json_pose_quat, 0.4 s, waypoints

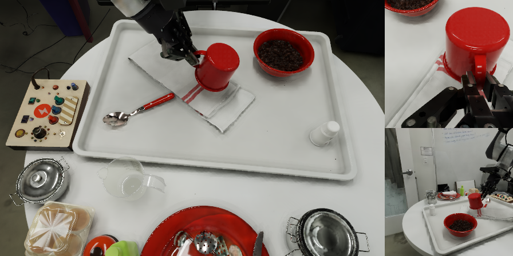R 547 -1 123, 10 58 -81, 99 -17 0, 13. Camera 952 -8 557, -45 1 -89, 1 100 0
{"arm": {"position": [0.547, -0.001, 0.123], "rotation": [0.198, -0.727, -0.613, -0.236], "gripper": 0.013}}

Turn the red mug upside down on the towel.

{"arm": {"position": [0.548, -0.015, 0.067], "rotation": [0.287, -0.684, -0.576, -0.343], "gripper": 0.000}}
